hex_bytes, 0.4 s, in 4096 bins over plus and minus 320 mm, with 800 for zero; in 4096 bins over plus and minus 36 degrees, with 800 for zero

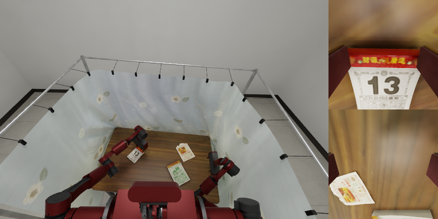R 409 1131 467, -1 95 31, 0 31 -95, 92. L -182 1195 639, -1 100 -3, 79 -1 -61, 69. Camera 1236, 2 72 69, 100 -3 0

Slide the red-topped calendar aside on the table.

8008008008008008000127E17F681B7F581762142E
